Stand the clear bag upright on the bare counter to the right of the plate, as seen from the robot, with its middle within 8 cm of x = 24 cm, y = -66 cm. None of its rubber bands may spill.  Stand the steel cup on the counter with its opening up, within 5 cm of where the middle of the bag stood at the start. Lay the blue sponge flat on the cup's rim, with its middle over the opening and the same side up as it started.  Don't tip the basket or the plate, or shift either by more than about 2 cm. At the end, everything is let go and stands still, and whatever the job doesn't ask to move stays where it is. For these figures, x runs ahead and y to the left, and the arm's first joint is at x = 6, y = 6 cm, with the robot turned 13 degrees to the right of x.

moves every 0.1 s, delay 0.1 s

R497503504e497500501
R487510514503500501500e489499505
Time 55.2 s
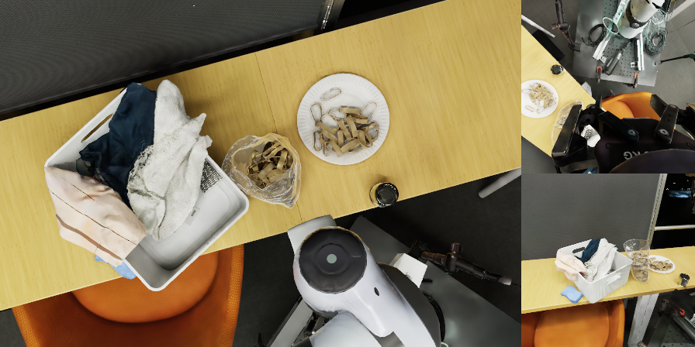C586 R531717216513595471457479412089e594646142

R474523529506501503500e478499511
R459537547509501506500e465500519
R449553561510501508500e455502530
R443566570509501510500e450506541
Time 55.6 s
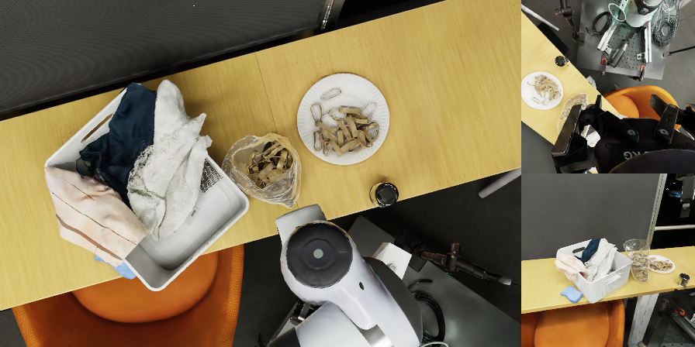C586 R524723224509597479457485411089e589646145

R443576576508501512500e451511552
R445579578508501514500e457516559
R449576576507502516500e465520562
R454567570507503517500e475522561
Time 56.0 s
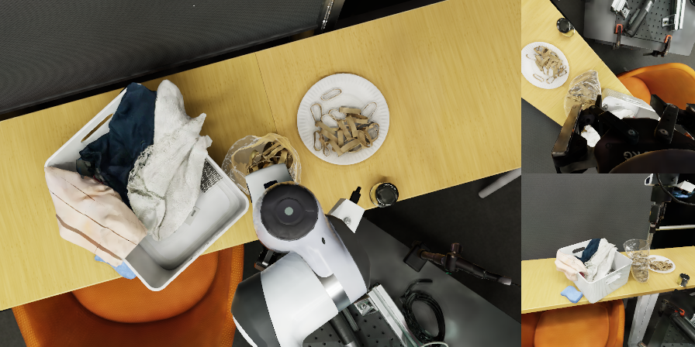C586 R509745245498599489456489411089e577649157

R461555561505503517500e485522556
R468541550504503515500e492520547
R476524535503502512500e497515533
R483510521502501508500e499509519
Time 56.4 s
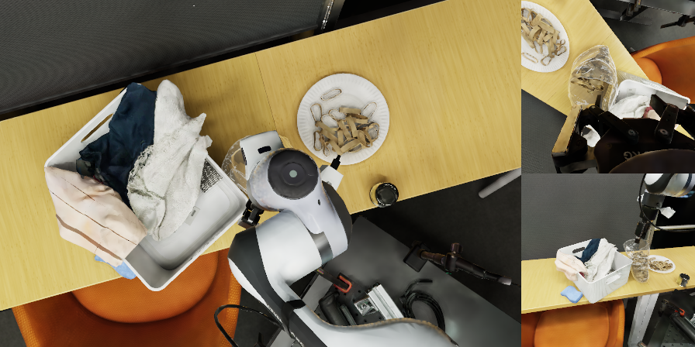C586 R499764262485599495454488412089e571654172

R487500511501500505500
R491494505501499504500
R492493504501499503500
R494495503501500503500
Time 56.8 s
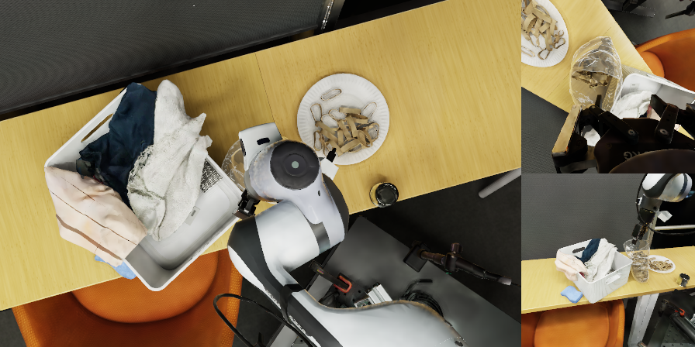C586 R497766265481598496454488412089e571656176

R496496503
R497497502
R499498501
hold
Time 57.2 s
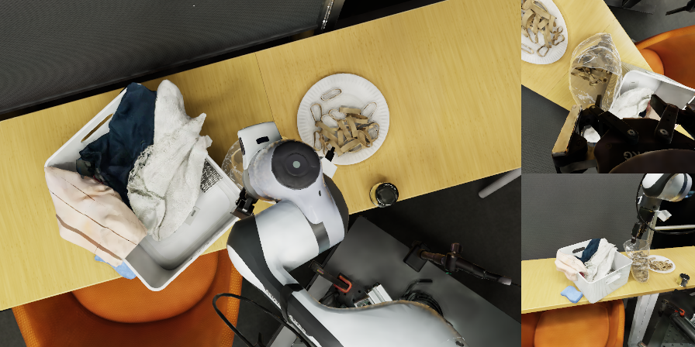C586 R496765266479598497454487412089e571656176

hold
hold
hold
R502503499500498500461
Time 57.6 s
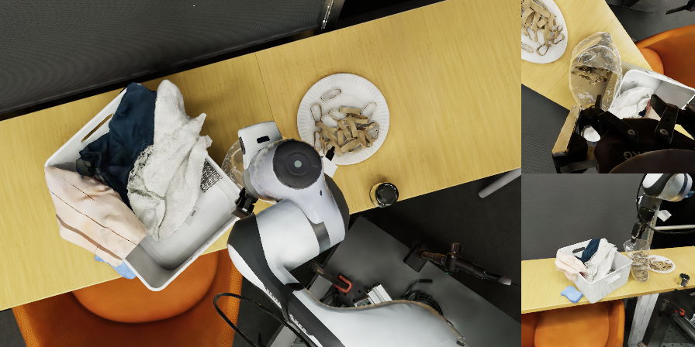C586 R495765266479598497454487412089e571656176

R503506498500497500461
R506516496500495500466
R509525494499492500476
R510533493499492500472
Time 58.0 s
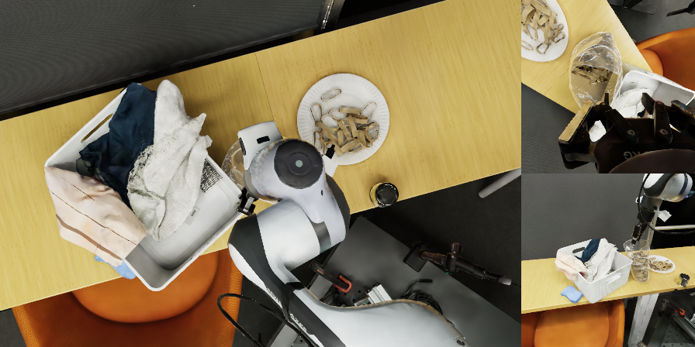C586 R496766266479598496458487410058e571656176

R509537493500492500482
R506536495500495500485
R503533496500497500493
R502529497
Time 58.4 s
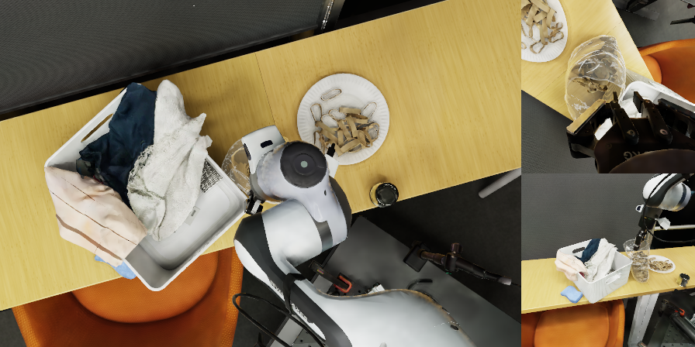C586 R498775264479598495464487408035e571658179

R501526498
R501521498
R501516498
R501510498500500499465
